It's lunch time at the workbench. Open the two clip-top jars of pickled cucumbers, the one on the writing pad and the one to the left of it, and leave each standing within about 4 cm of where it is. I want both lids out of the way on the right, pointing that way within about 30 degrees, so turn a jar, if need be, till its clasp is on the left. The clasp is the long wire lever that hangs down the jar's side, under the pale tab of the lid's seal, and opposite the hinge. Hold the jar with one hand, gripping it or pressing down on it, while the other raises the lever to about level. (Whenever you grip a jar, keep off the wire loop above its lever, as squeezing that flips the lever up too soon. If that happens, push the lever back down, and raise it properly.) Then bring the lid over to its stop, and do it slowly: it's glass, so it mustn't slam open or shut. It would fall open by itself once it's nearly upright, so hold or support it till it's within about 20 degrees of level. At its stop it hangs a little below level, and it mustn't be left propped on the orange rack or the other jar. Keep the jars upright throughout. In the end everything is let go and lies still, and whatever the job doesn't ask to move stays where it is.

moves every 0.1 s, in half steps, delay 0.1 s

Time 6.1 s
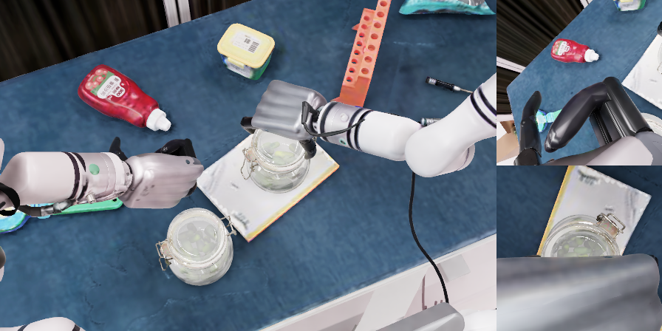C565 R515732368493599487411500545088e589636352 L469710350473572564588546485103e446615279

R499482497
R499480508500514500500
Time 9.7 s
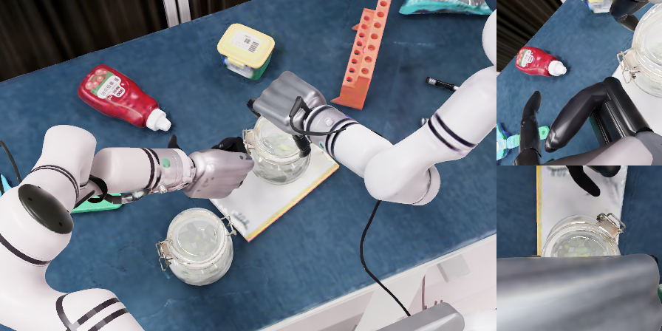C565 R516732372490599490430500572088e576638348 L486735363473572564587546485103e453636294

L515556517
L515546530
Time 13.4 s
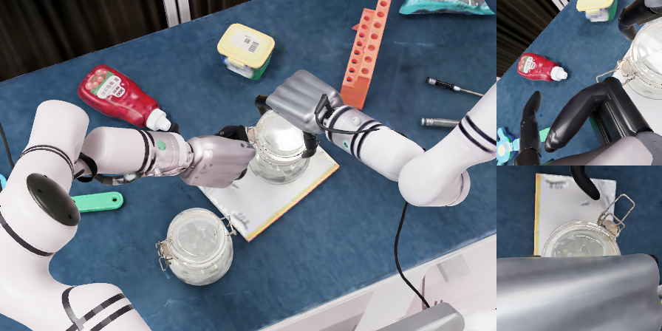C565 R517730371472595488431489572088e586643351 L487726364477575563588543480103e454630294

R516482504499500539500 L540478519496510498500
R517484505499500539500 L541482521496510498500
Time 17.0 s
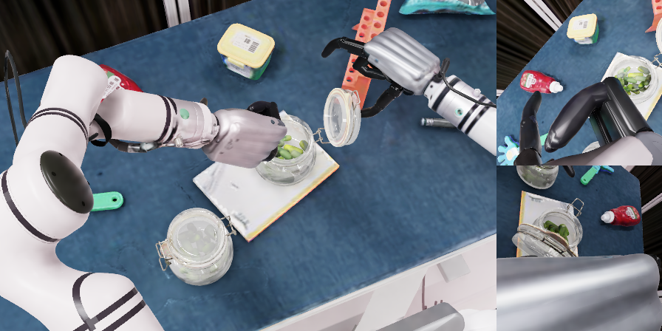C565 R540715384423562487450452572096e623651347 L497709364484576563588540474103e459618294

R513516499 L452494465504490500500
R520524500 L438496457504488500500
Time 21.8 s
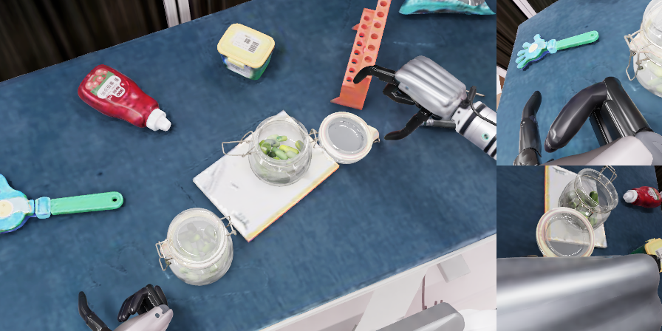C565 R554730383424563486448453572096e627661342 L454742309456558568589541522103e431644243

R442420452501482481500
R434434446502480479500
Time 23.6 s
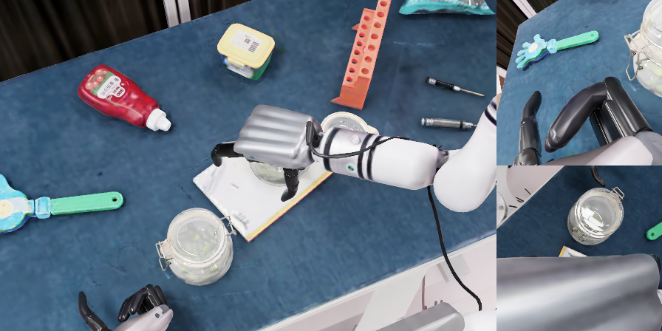C565 R502713342470590469410485541096e583627349 L454742309456559568589541522103e431644243

R441522454500486485500
R444520457499488487500
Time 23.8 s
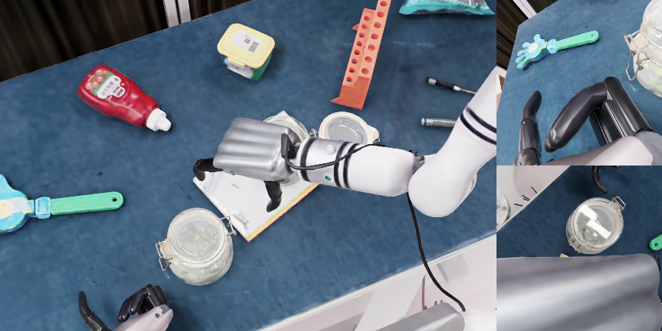C565 R497715338476592468408489537096e576626346 L454742309456559568589541522103e431644243

R465514470501492492500
R473516478500492494500
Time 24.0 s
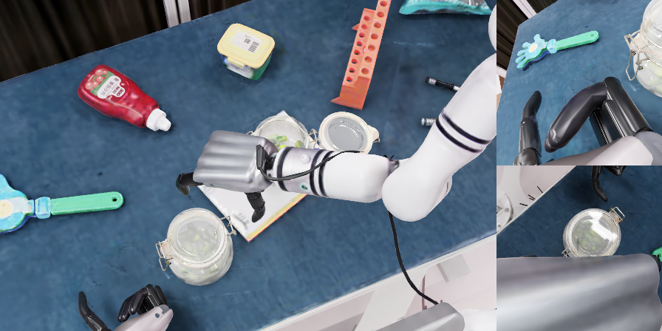C565 R492717335481593467406493534096e571625343 L454742309456559568589541522103e431644243

R475520483500494494500
R475518483500494496500
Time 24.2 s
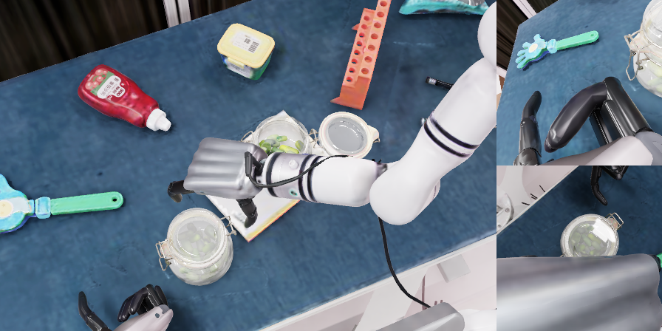C565 R489719333484593467405495532096e568625342 L454742309456559568589541522103e431644243

R479516483500494496500
R485514485500496496500
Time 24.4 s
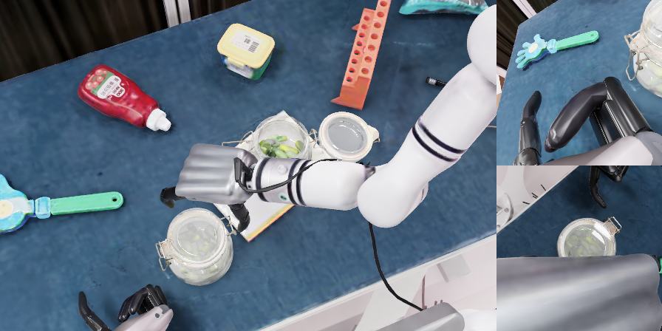C565 R487720332486593467405496531096e565626341 L454742309456559568589541522103e431644243

R488512488
R489510489499496497500
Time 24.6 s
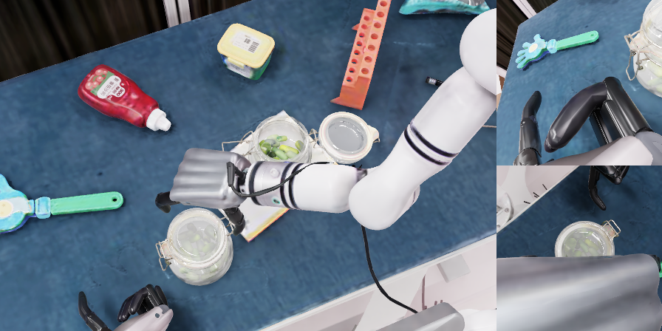C565 R486722331487594467405498530096e564626340 L454742309456559568589541522103e431644243

R489508489
R489508491502498496500
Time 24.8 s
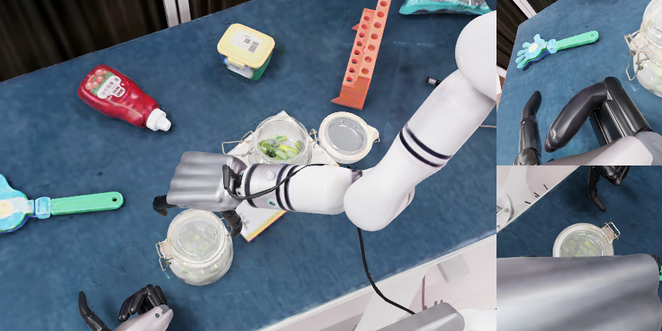C565 R485722330488594467404498529096e563626339 L454742309456559568589541522103e431644243

R489510489
R494506493
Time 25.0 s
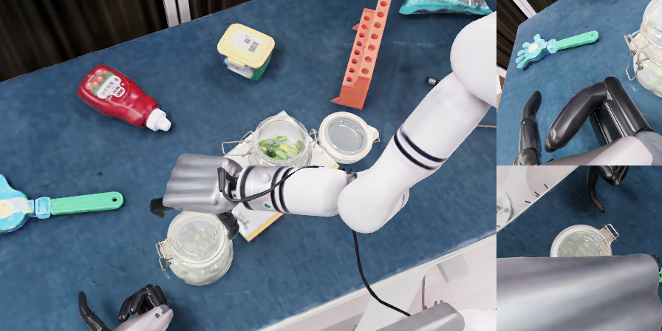C565 R483723330489594467404499529096e561627338 L454742309456559568589541522103e431644243

R500504496
hold
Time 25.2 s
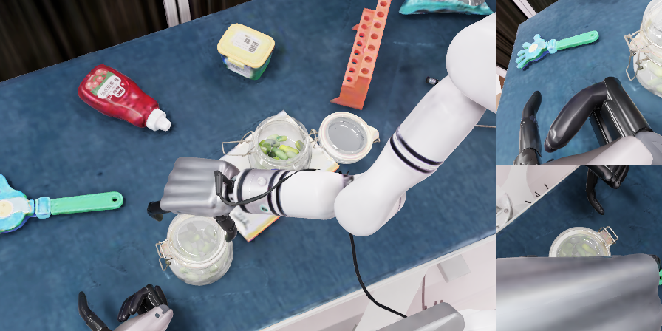C565 R483724329490594467404499528096e560627338 L454742309456559568589541522103e431644243

hold
R501518498
R501532498
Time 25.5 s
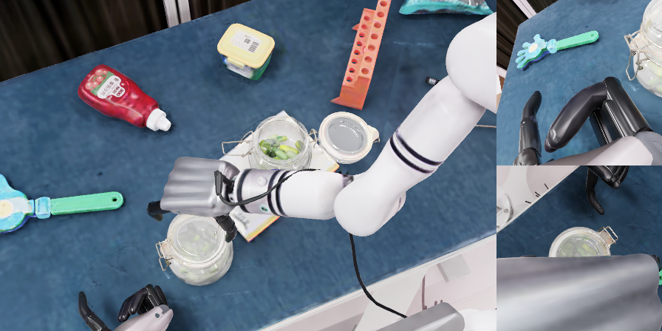C565 R483724329490594467404499528096e560627338 L454742309456559568589541522103e431644243

R503538499
R502536501
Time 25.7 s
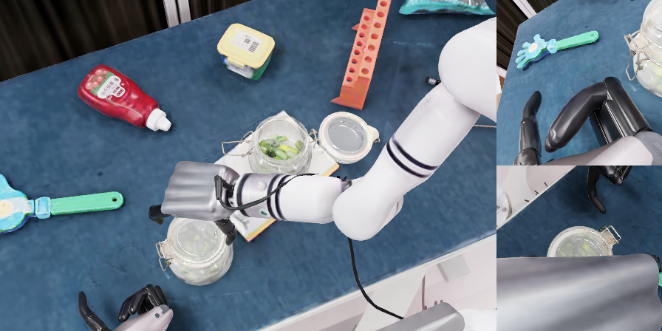C565 R483727329490594468404499528096e560630338 L454742309456559568589541522103e431644243

R502532501 L505504504
R501530498 L510506506
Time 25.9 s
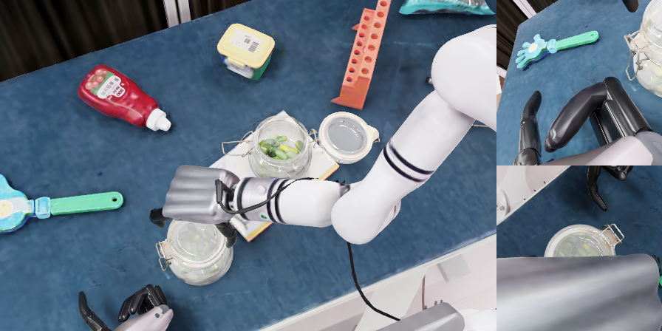C565 R483731329490594468404500528096e559634338 L455742309456559568589541522103e431644243

R501516498498498499477 L511508509
R501506498498498499477 L511506511
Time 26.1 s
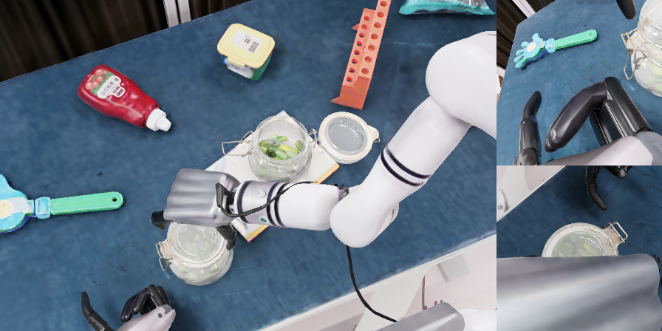C565 R483733329490594467404500528094e559636338 L455743309456559568589541522103e431645243

R499502502500500500491 L511506511
R499504502500502500495 L512506512
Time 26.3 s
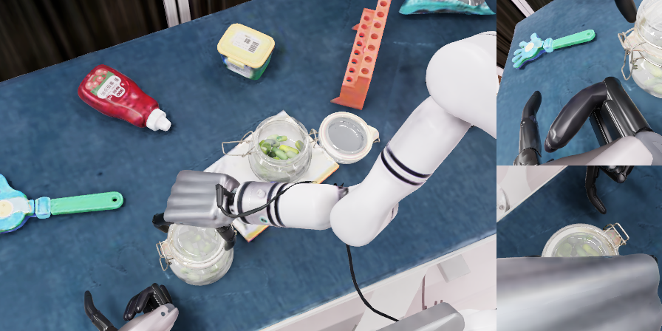C565 R483734329491594467404500527088e559636339 L456744310456559568589541522103e431645243

R500504500500500500495 L509520525
R503504499500500500495 L505534539
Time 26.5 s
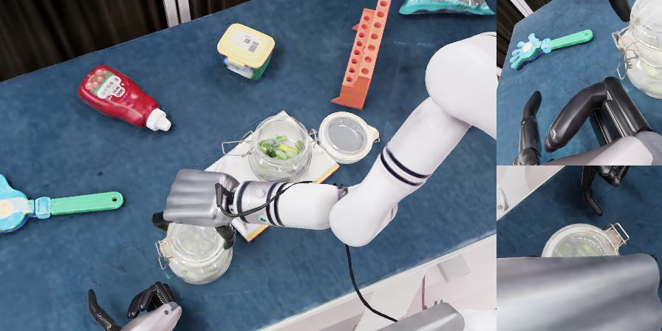C565 R483734329490594467404499528088e559636338 L457745311456559568589541522103e431647244

R503504499498500499505 L498524547
R503504497 L493508547
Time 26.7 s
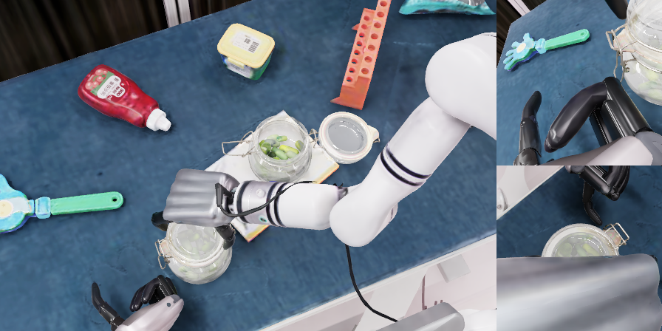C565 R483734329490594467404499528088e559637339 L457748315456559568589541522103e431650247

R503504497 L493494538
R503502497 L496486524
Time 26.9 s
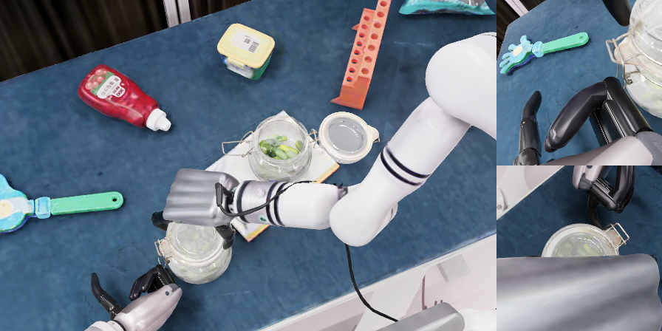C565 R483734329490594467404499528088e559637339 L456749319456559568589541522103e432651249

R503502497 L495478511
R503502497 L497470507
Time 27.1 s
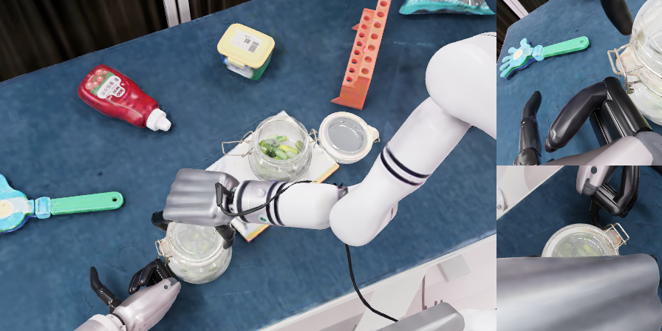C565 R483734329490594467404499528088e559637339 L456748320456559568589541522103e432650250

R502502496 L488470502
R501502498 L479474498
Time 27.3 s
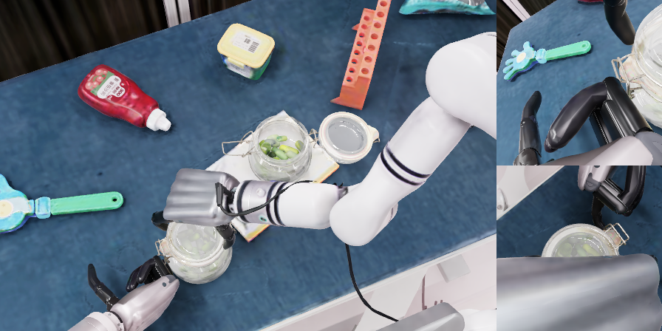C565 R483734329490594467404499528088e559637339 L455745320456559568589540522103e431648250

L479476493
L480478491
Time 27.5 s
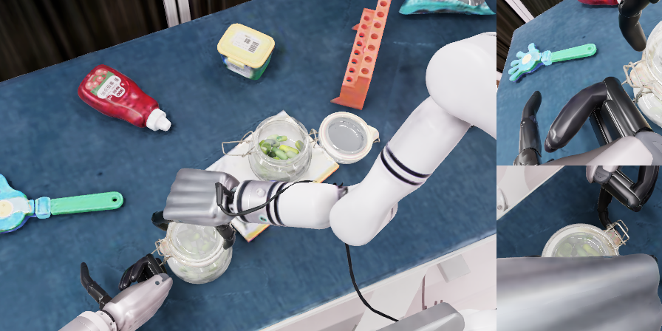C565 R483734329490594467404499528088e559637339 L453742320456559568589540522103e431645250

L483476495
L486476496
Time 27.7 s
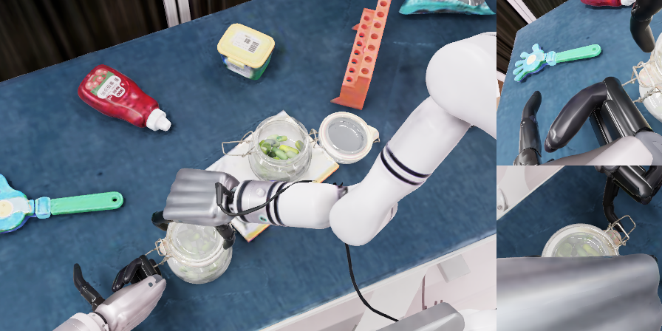C565 R483734329490594467404499528088e559636339 L451740319456559568589540522103e431643249

L494480500
L497486501
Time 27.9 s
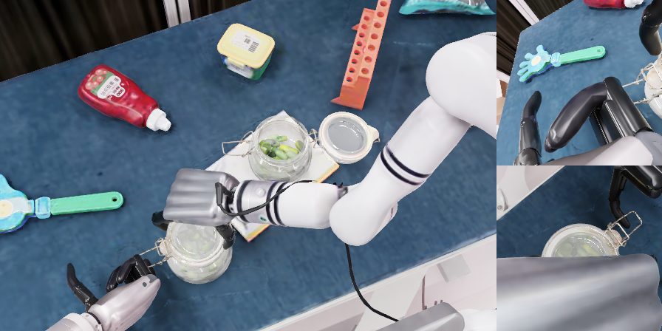C565 R483734329490594467404499528088e559636339 L450738318456559568589541522103e431641249

L508492486
L514496471
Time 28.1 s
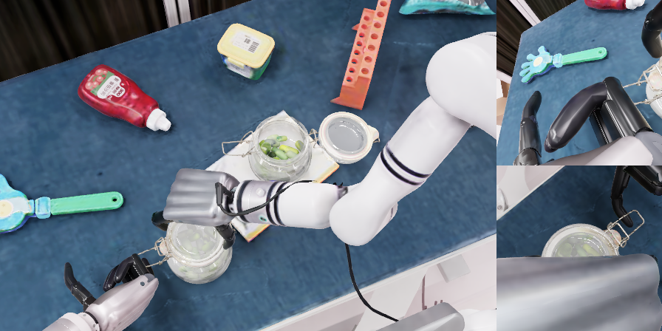C565 R483734329490594467404499528088e559636339 L450737318456558568589541522103e431640249

L512500472
L507500479
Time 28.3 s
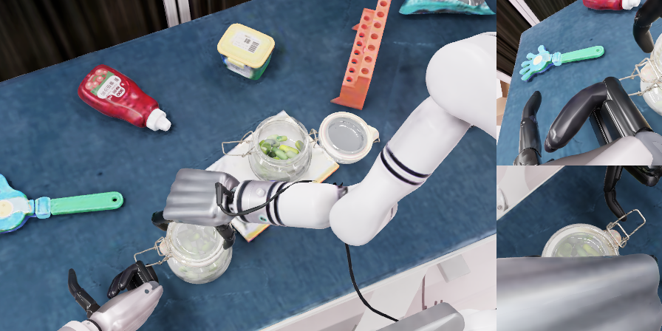C565 R483734329490594467404499528088e559636339 L451736315457558569589540522103e431639247

L508496482
L505498483
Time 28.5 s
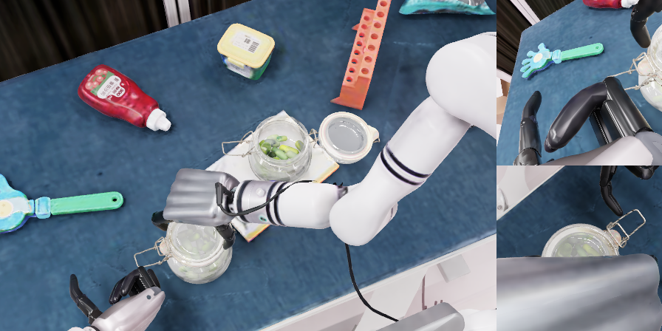C565 R483734329490594467404499528088e559636339 L452736313457558569589540522103e431639246

L504498484
L506498485
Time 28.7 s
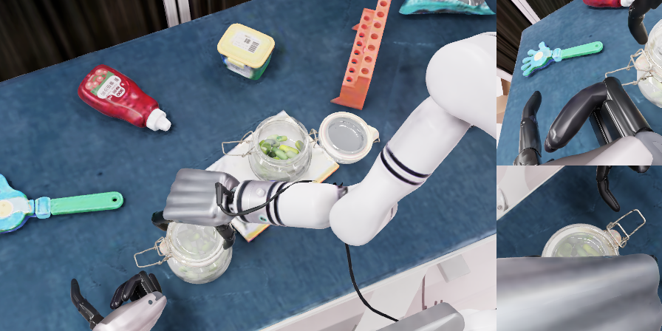C565 R483734329490594467404499528088e559636339 L453736312456558568589540522103e431638244

L506498485
L504498486
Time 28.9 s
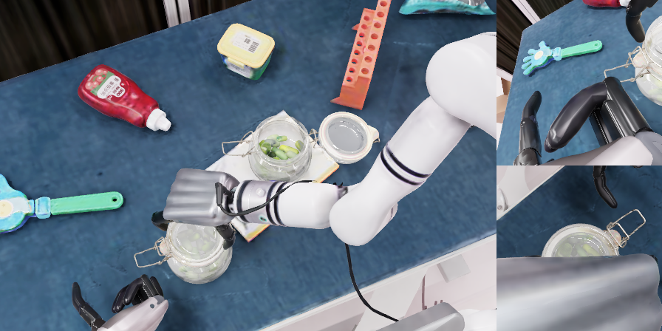C565 R483734329490594467404499528088e559636339 L454735310457558569589540522103e431638243

L502500490
L502500494
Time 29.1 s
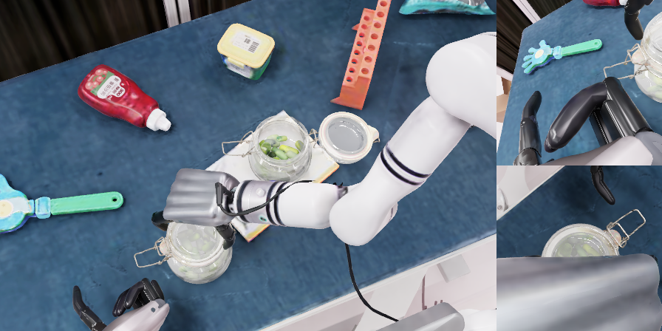C565 R483734329490594467404499528088e559636339 L454735309456558568589540522103e431638243

hold
hold
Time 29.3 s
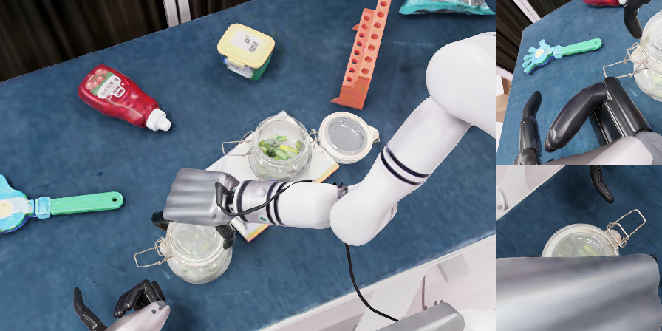C565 R483734329490594467404499528088e559636339 L454735309456559568589540522103e431637242

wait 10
R503498499498500506500 L507482505497504501500
R504494500495500513500 L513462510496508500500
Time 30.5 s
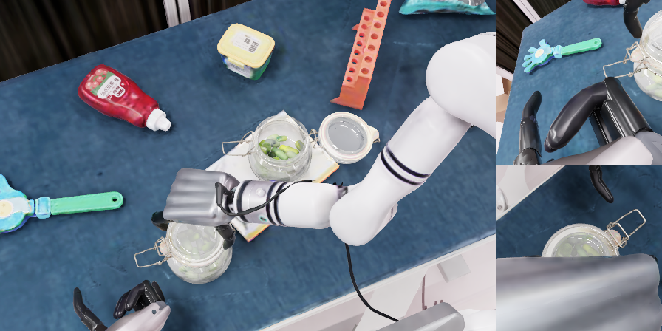C565 R483734329489594466404499528088e560637339 L454735308457559568589541521103e431636243

R506488500489500526500 L519456521496512498500
R507484503488500534500 L522462525496514498500
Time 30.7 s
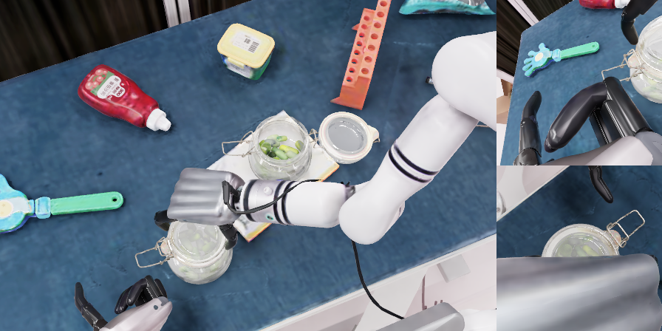C565 R483733329486593465404496528088e562639341 L455732309458560568589541519103e431633244

R510484508486502538500 L526466531498514499500
R511484509486502538500 L527468533497512501500
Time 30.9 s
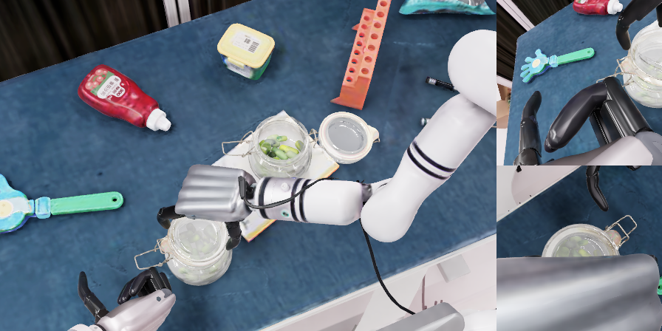C565 R484731329473587459405483528088e571647346 L458727312462562569591540513103e432628248

R514486512487502536500 L528474536497512501500
R516486513489502537500 L528478538498512499500
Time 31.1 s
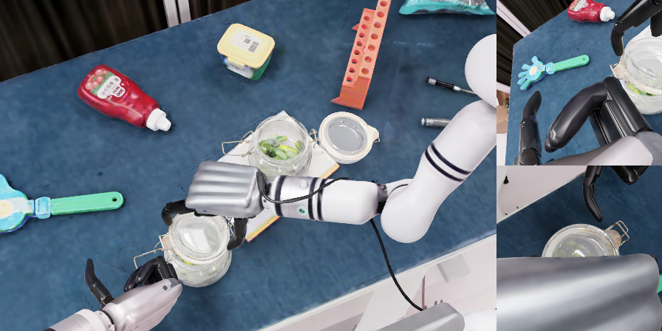C565 R485729329461580454408473530088e579654348 L461724315465563570591540509103e433625251

R515488515489500537500 L529482540498512499500
R515488515489500537500 L528482542497512501500
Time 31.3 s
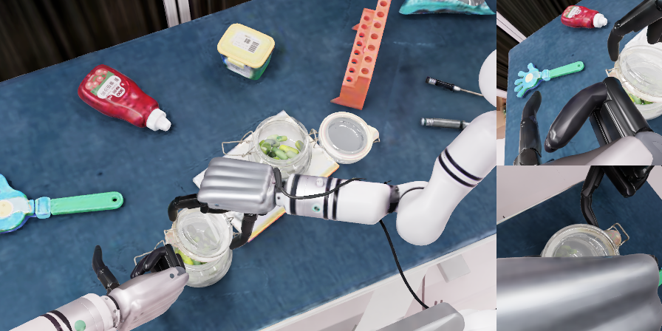C565 R487728330451571449413463532088e585661348 L464722319468564570592540505103e434623254

R518490514491502537500 L525484543497512501500
R518492514491502537500 L525486545497514501500
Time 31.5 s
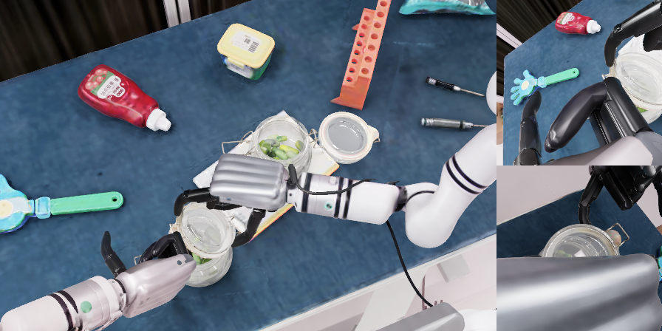C565 R488727330442561445418453534088e589668346 L467721323471565570592540501103e435622258

R511496509495502522521 L517494527498510499500
R504500506502502505521 L510496508
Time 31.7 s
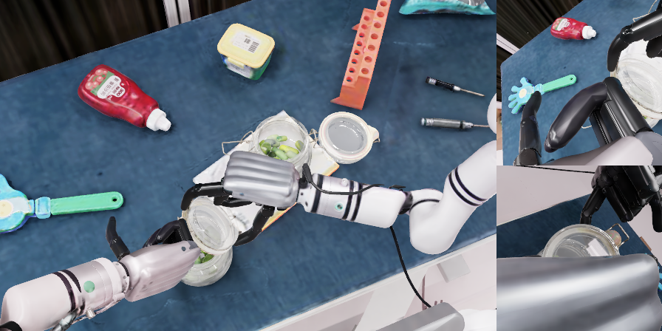C565 R490726331436552443424447536088e591673344 L468720327473566570592540498103e436621261

R500500504502500501509
R498494504503500503505 L504498502
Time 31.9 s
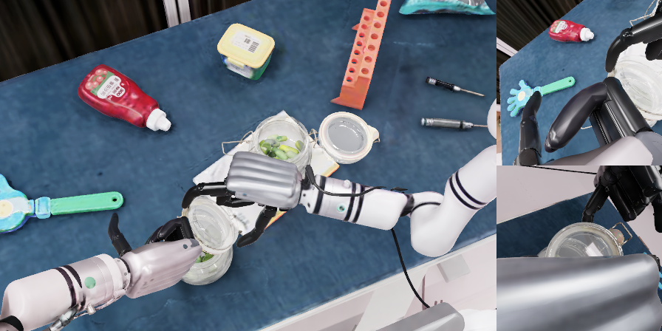C565 R490727331435551444425445537095e592675343 L469720327474566571592540496103e436621262

R498494504 L504498502
R499492502 L504498502
